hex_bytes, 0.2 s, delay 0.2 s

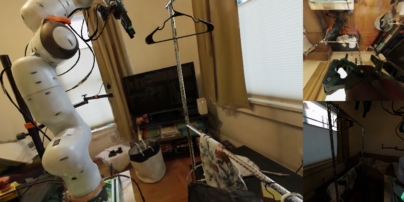R -65 -168 872, 32 94 7, -19 0 98, 89. Camera 849, -4 22 97, 98 19 0

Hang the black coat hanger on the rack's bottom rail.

7237EA8C57FC86D8016C5
